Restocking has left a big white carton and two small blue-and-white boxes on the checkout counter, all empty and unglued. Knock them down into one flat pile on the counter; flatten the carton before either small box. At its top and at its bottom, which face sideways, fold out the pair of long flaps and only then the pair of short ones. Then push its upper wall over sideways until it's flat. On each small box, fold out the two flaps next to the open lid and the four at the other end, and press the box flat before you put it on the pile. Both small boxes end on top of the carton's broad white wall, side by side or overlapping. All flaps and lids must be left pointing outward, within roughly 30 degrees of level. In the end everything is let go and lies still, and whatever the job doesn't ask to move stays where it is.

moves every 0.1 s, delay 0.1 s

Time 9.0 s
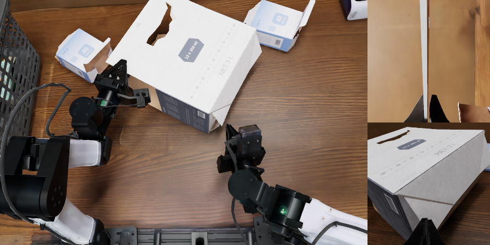C571 R512680307479523595597520516000 L447676353529500596492600502002

R484519497494514506500 L494485494508492516499
R493514497497511505500 L493488494506494513499
R500512501500508506500 L494489492505494512499
R503513504502506505500 L494490490504494511499
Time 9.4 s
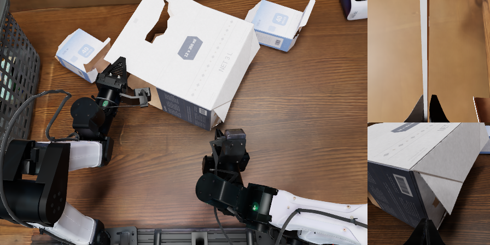C571 R505685307486529595597525506000 L447672353525497597479597508002

R504519504501504500500 L495491489503494510499
R509524502500503496500 L495492489503495509499
R512524501500502494500 L495494490502496508499
R514523501500502493500 L495495491502496507499
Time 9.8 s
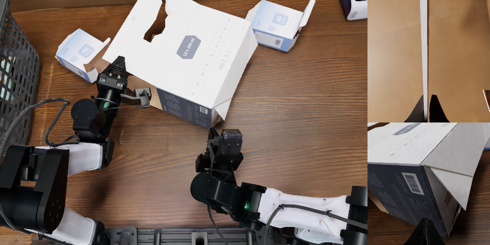C571 R502688308486527595595530506000 L447670352523496597473596510002

R514522501499502493500 L496495491502496506499
R514522500499502492500 L496496491501497506499
R513522500499501492500 L496496490501497506499
R513521500499501492500 L496496490501497505499
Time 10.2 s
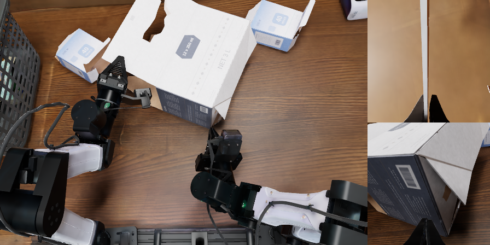C571 R502691309486526595595531505000 L447669351522495597468594512002

R513518499499501492500 L496498491501497504499
R513515498499501492500 L496498492501497503499
R514513498499501492500 L496499492500498503499
R514512498499501493500 L496499492500498503499
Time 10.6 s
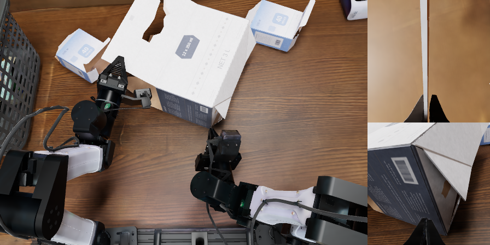C571 R502692309487527595595530505000 L448668351521495598468594512002

R513512497499501493500 L496499492500498503499
R513512497499501493500 L497500495
R510509498499501494500 L498500497
R508505499500501496500 L499501499
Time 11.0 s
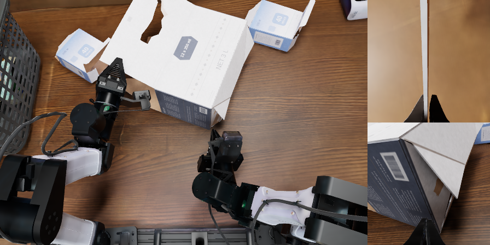C571 R505695309488528595596526505000 L447667349520495598465593512002

R505503500 L499502499
R504502500 L499502500
L499502500
R501498501
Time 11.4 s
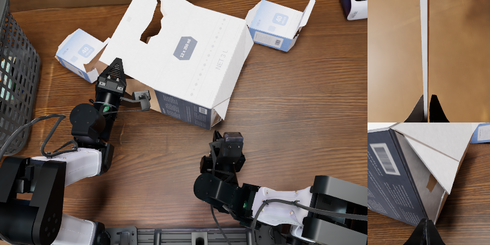C571 R506696309489529595597524504000 L447667349520495598465593512002

R500498501
L501502500
L501502500
hold
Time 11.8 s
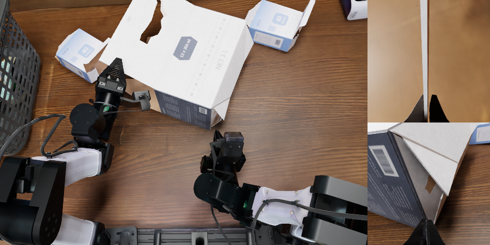C571 R506695309489528595597524504000 L447667349520495598465593512002

hold
R493495511501500502500
R487490522502500505500
R487494526
R485497526500497500500
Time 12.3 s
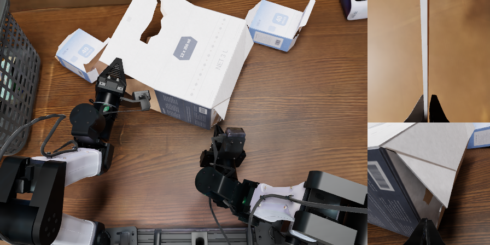C571 R506693314492525597596529500000 L447667349520495598465593512002

R489501527499496499500
R492502529499495499500
R493501526499494499500
R494500523499494499500
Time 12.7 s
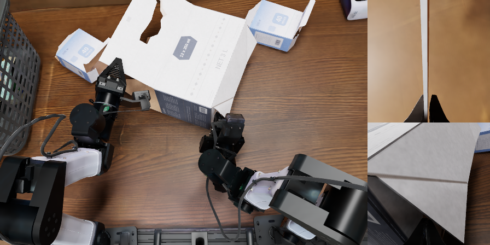C571 R507695323493525596596528499000 L446667349519495598465593512002

R492492516500495500500
R491484511501496501500
R497483502501496501500
R504482497500497501500
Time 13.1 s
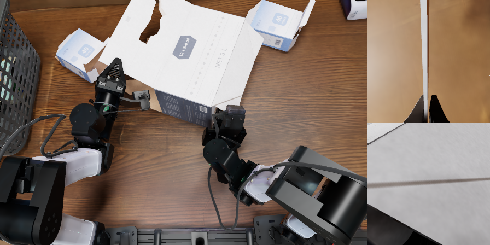C571 R509693326492527596597525501000 L446668349519495598465593511002

R510480492
R513481489499497500500
R515476488
R515472488501497502500
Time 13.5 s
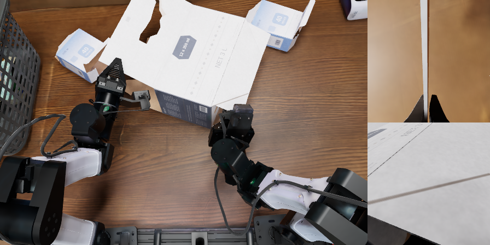C571 R515687323492529595597523501000 L446668349519495598465593512002

R509464492503498504500
R503458496504498506500
R497465500504497506500
R493464501505498507500
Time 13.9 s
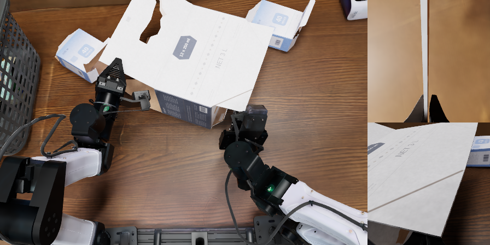C571 R519680320492527596597525501000 L446668349519495598465593512002

R492470499503498504500
R492489497500498501500
R492503498500499500500
R485518497
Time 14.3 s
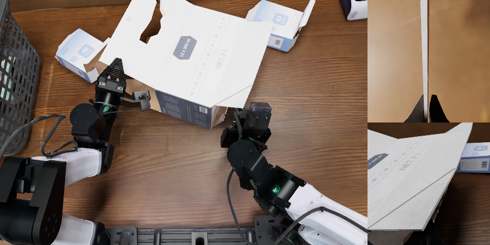C571 R519678320493527596597524501000 L447668349520495598465593512002

R480530495
R484532493497498499500
R485534497497499499500
R481531502
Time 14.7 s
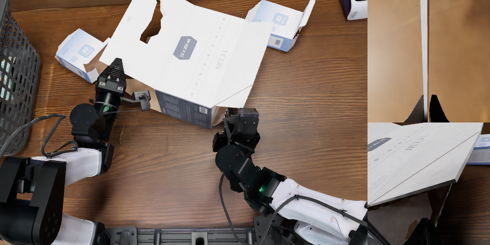C571 R512687321492526596597524502000 L447668349520495598465593512002

R483530501
R491532504495496496500
R494528510495493496500
R501530508492487492500
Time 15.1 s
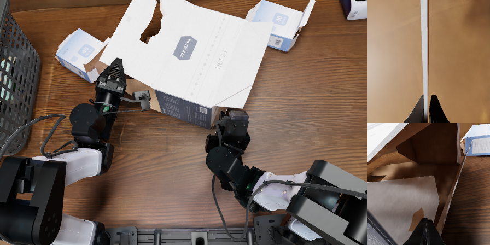C571 R510695323492527596597523502000 L447668349520495598465593512002

R506531503490482487500
R505528496490479487500
R499525492492478489500
R497521491494479490500
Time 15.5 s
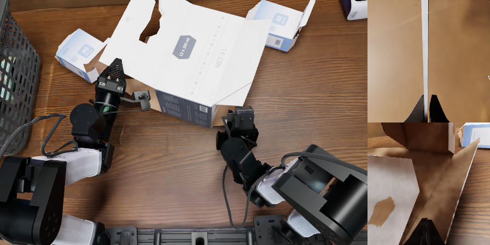C571 R517702325486535593599512511000 L446668349519495598465593511002

R499521490494480490500
R499521490493481490500
R499521491492481492500
R498521492492482493500 L501499505
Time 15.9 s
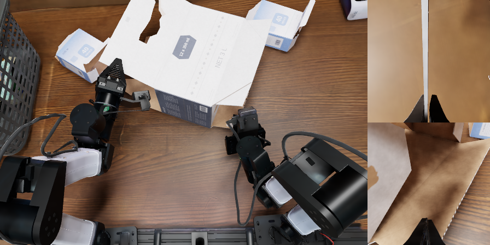C571 R521708323478542588597503522000 L446668349519495598465593511002

R498521491492482493500 L501498510501502500499
R499505502499484497500 L502498519501506500499
R501489514506487502500 L503498527501511500499
R501480522511489504500 L503498530501513500499
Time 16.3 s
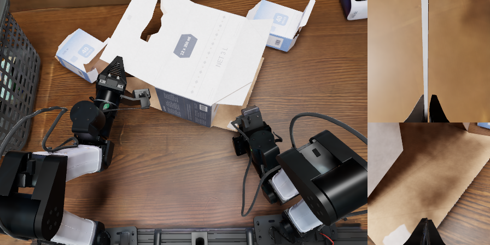C571 R525709326474544586596499530000 L447668353523495597466593513002

R504480523511490505500 L506498534501517501499
R507481523511491505500 L509498536501520501499
R501486516507492504500 L510496527501517500499
R501493509504493504500 L514496522501518500499
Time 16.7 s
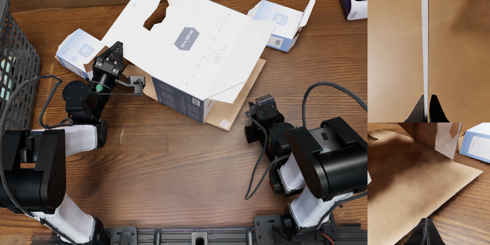C571 R532704333472533590595499530000 L446669364536494593468593518002

R502496505503495504500 L518495519500518500499
R503498505502497504500 L516496516500516500499
R499498505501498503500 L514495514500514500499
R497496507501499503500 L512496513500512500499
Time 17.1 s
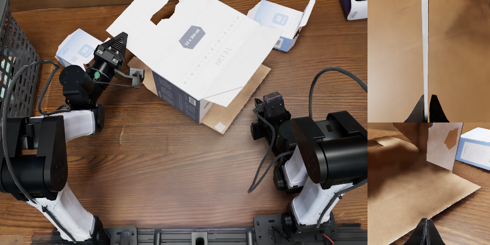C571 R535704334472530591596500530000 L450669369549495587471593521002

R498494509502500504500 L509496514501511500499
R499493510502501504500 L507497512501509500499
R499494510502501504500 L506497511501508500499
R500494510502502504500 L506496510501507500499
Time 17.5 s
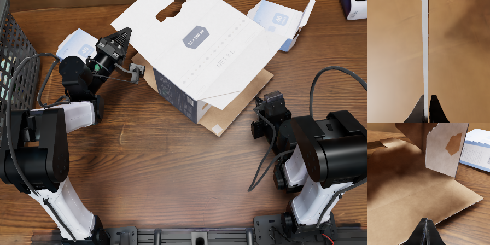C571 R535703335473529592596500529000 L452669373555495583473593524002

R500494511502502504500 L506496511501507500499
R500494511502502504500 L505496511501507500499
R499495509501501504500 L503496508501505500499
R499496507501500504500 L502496506501504500499
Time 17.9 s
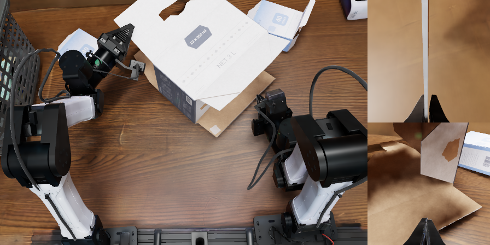C571 R536702337475528593597501526000 L453669375560495580474593525002

R498496506501500504500 L501496504
R497496506501499503500 L501496504
R496496506501499503500 L501496504
R496496506501499503500 L501496504
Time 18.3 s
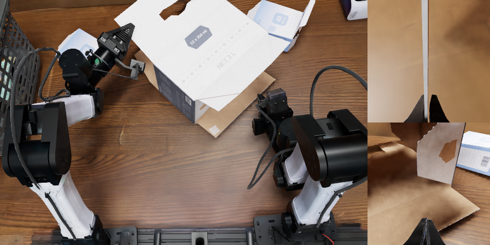C571 R537702337475527593597502525000 L454669375561495579475593525002

R496498504500499503500 L500496503
R496500502 L500496502
R497501500 L500496501
R497501499 L499497501
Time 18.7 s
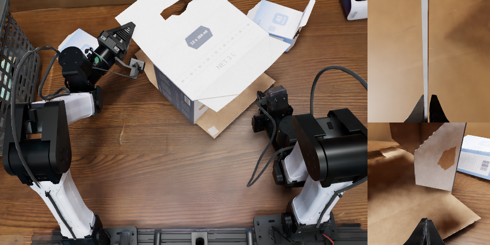C571 R537701338475526593597504525000 L454669376562495578475593526002

R498501499 L499497501
L498497501
L498497501
L499497501
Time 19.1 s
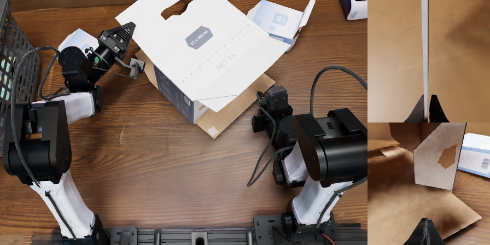C571 R536701338475527593597504525000 L454669376562495578475593526002

L499497501
L499497501
L499498501
L499498501
R499507505498498502540 L499498501
R498514509495497504540 L499498501
R499513516496497504540 L499498501
R500507520500498503540 L499498501
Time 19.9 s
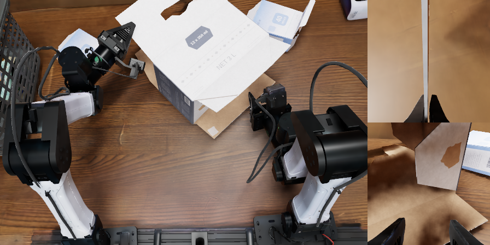C571 R535704342471528592596507528058 L454669376562495578475593526002

R501504524502499502540 L499498501
R501507526502500502531 L499498501
R501508528503501502516 L499498501
R500508529504501501506 L499498501
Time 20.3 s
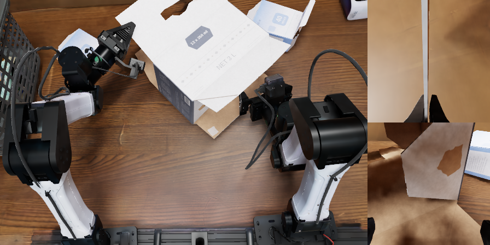C571 R535705350470525592595508529099 L454669376562495578475593526002

R499511526
R498511522
R497511518499501500500
R498509512
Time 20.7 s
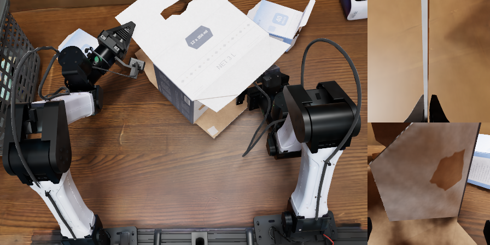C571 R534707359470522593595508529100 L454669376562495578475593526002

R500508510499501501500
R501509509
R502510509499501501500
R502509508
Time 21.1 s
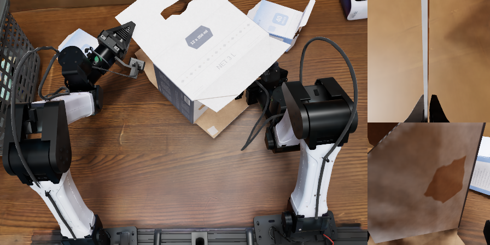C571 R534708362470521593595508529100 L454669376562495578475593526002

R502509505
R503504504501502501500
R505502503502503500500
R505502502
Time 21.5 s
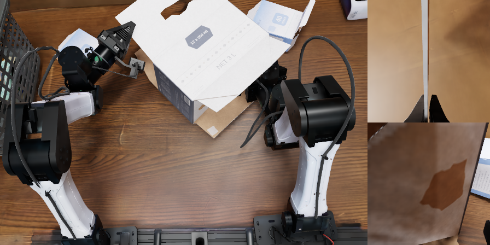C571 R534708364470520593595508529100 L454669376562495578475593526002

R504503502
R504503501
R504503501
R504504501
R504504501
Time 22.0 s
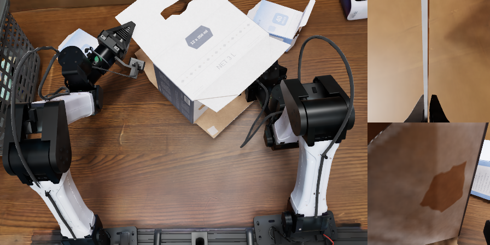C571 R534708364471519594596508529100 L454668376562495578475593526002

R504504501
R503502501
hold
hold
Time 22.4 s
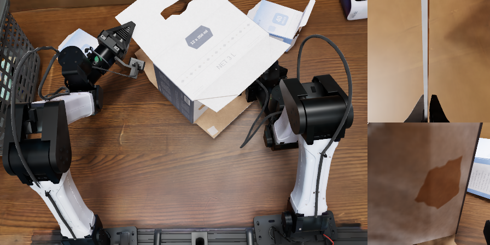C571 R534709364472520594596508527100 L454668376562495578475593526002

hold
hold
R504498503501499501500
R507497507502497502500
R513491495502497502500
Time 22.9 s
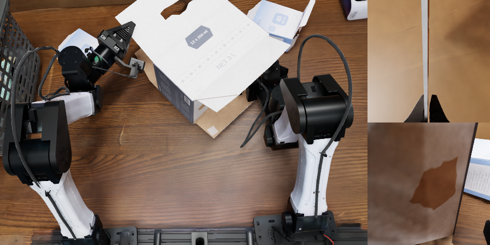C571 R536708366473518595596507526100 L454668376562495578475593526002

R514487481500496501500
R516486475499494502500
R518480479500491502500
R520482492503488503500
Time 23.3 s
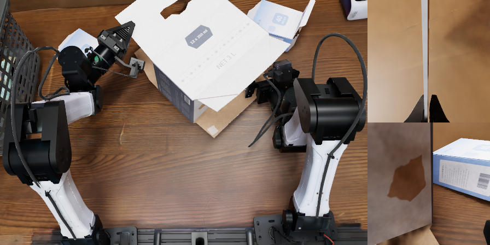C571 R545706361472519594596510527100 L454668376562495578475593526002

R521487500505486503500
R521488504507485502500
R521491505508485500500
R523497506505492499500
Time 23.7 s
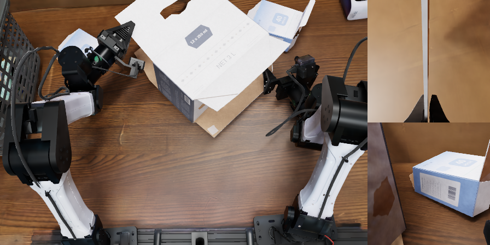C571 R556702364465512593593512534100 L454668376562495578475593526002

R525501510502500499500
R516502508
R505503489496500495500
R496504470491497491500
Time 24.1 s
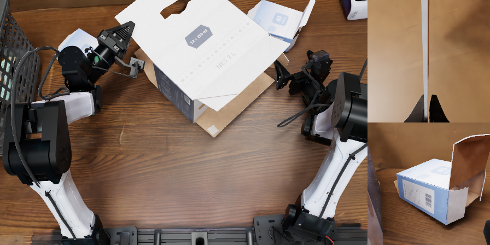C571 R563705364466515593594513533100 L454668376562495578475593526002

R492499464492495489500
R483485466499490488500
R474487466502487490500
R470494465501486492500
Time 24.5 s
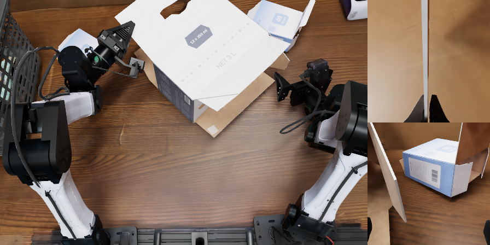C571 R560705354462524590593508537100 L454668376562495578475593526002

R466497465500484495500
R462496464501483496500
R459494462502482497500
R465494471502485498500
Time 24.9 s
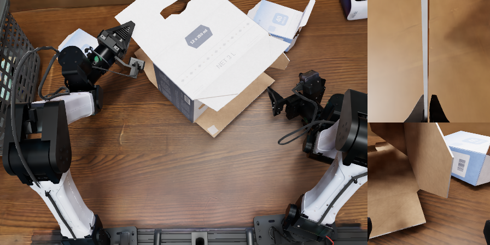C571 R552706345453527584588507547100 L454668376562495578475593526002

R464493472502484498500
R461493470502482499500
R459494467502481500500
R456499467501480502500
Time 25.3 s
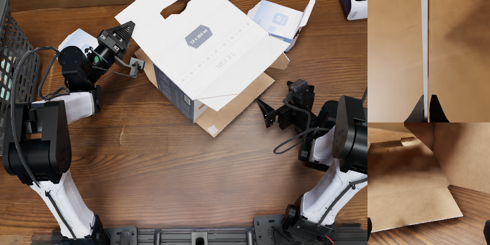C571 R545705339444527579582506556100 L454668376562495578475593526002

R454503466499479504500
R459503470499480505500
R458506469497479506500
R455504467497478507500
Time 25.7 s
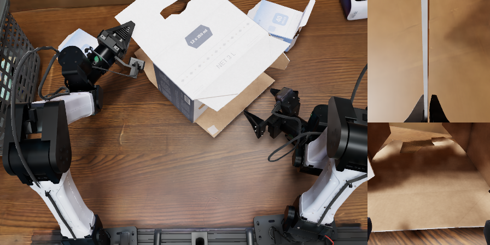C571 R533706332430524567570510571100 L454668376562495578475593526002

R460502470497481506500
R459500473498479506500
R456498477500478507500
R450499481500479506500
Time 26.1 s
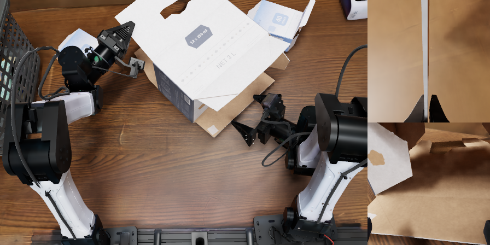C571 R522706327419520555557511581100 L454668376562495578475593526002

R449502485497482505500
R461502488496488503500
R468503497500493500500
R471503505504497497500
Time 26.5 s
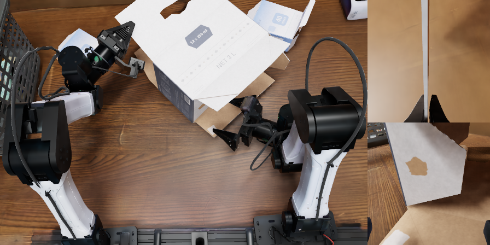C571 R509706324411517541544512589100 L454668376562495578475593526002

R478503505503499497500
R480503506503500497500
R481504506502500498500
R479504506503499498500
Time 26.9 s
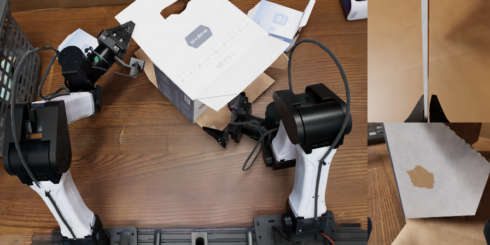C571 R501708328411518541543506590100 L454668376562495578475593526002

R485503503
R488504500500500498500
R488505498
R487506496498499498500
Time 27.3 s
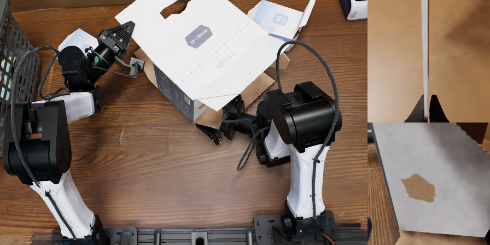C571 R498708329411519542544504590100 L454668376562495578475593526002

R488506496498499498500
R490505496498499498500
R494502498499499499500
R497499500501500500500
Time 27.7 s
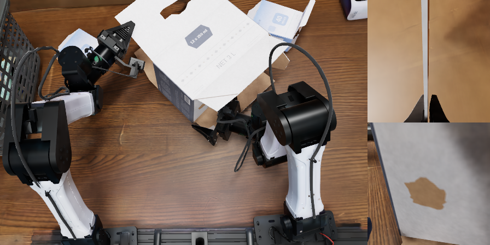C571 R496709329412520542544504590100 L454668376562495578475593526002

R498498499
R498499497
R497500496
R497500496
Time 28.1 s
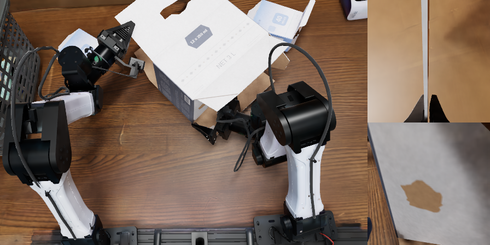C571 R496709330412519543545503589100 L454668376562495578475593526002

R497500496
R497500496
R497500496
R498500496
R498500497
R499500498
R499500498
hold
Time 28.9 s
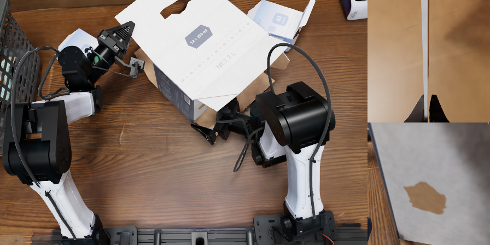C571 R495709329412519543544503590100 L454668376562495578475593526002

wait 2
R496501487497499498500
R491501475495498497500
R498493472496498498500
R506485473
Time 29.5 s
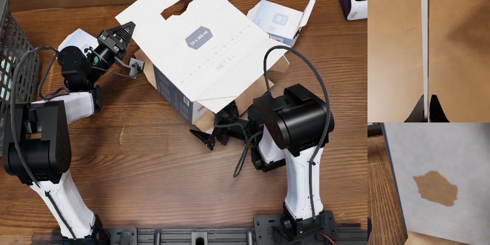C571 R495710323412525541544507589100 L454668375564495577476593527002

R509481474500501500500 L498500502
R507482474501503499500 L498500502
R504484474502506497500
R502488474504508496500
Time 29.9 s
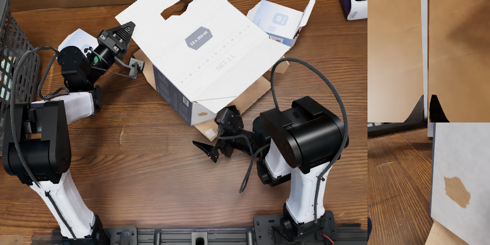C571 R497705312414527543546507589100 L454668376562495578475593526002

R499494476502510493500
R497501478499511491500
R490492483499506494500
R486482488499501497500
